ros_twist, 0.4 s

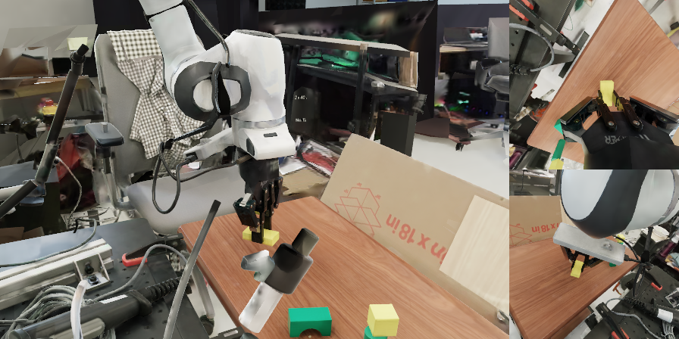R 491 115 61, 2 -1 -100, 77 64 1, 28. Camera 197 -553 479, 36 85 -38, 92 -39 0

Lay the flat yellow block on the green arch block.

twist: {linear: {x: 0.004, y: -0.114, z: 0.006}, angular: {x: 0.00, y: 0.01, z: 0.35}}
gripper: {position: 0.000}
